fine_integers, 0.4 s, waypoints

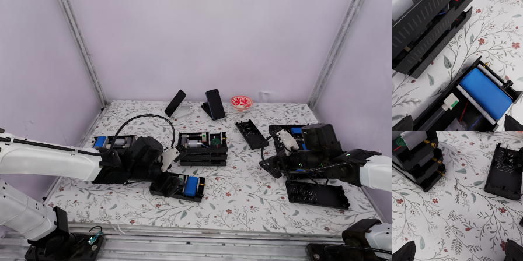R 267 -230 116, 60 47 -65, 62 -79 0, 93. L 209 97 80, 42 -55 -72, -80 -61 0, 93. Camera -186 2 643, 74 4 -67, 4 -100 -1
26692,-22953,11615,-24823,-8594,-11507,9307,20923,9703,7996,23652,-11719,9592,9310

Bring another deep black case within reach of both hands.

23590,-17273,10679,-23661,-10836,-10409,9440,21209,9751,9643,21018,-13705,9875,9422
